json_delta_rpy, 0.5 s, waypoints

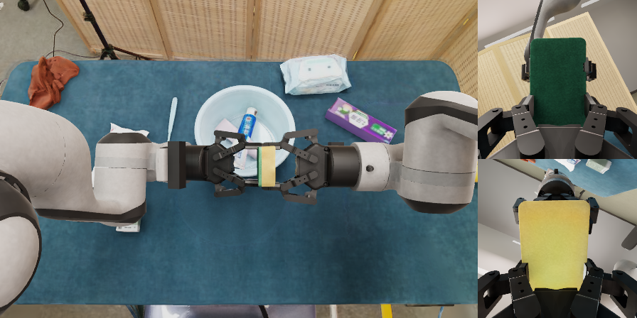R 418 -77 277, -1 100 -1, -92 -2 -40, 57. L 436 -64 234, -12 -94 31, -91 -2 -41, 56. Camera 215 -31 826, 37 1 -93, 2 -100 0

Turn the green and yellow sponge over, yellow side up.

{"right": {"position": {"x": 3.0, "y": 0.1, "z": 1.4}, "rotation": {"roll": 0.7, "pitch": -0.2, "yaw": 0.0}, "grip": 0.36}, "left": {"position": {"x": -2.3, "y": -2.2, "z": -2.2}, "rotation": {"roll": 0.1, "pitch": 0.0, "yaw": 0.0}, "grip": 0.99}}
